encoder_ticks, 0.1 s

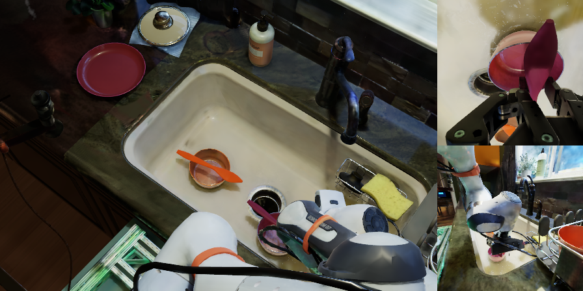R joints -81 46 42 -150 -41 163 -88, 339 -36 -120, -3 45 -89, -100 6 6, 28. Camera -112 -182 1098, 38 32 -87, 65 -76 0
1130,2571,2529,339,1584,3900,1045,28

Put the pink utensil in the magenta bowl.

1173,2620,2477,382,1556,3908,1031,0
